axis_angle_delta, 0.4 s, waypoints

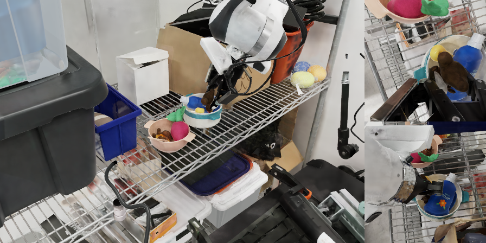R 674 -179 89, 32 29 -90, 93 -26 25, 43. Camera -6 431 636, 66 -49 -56, -60 -80 0

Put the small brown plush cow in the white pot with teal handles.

position: 0.1 -0.3 -1.2; rotation: -0.61 0.76 -0.22 1.1; gripper: 0.3
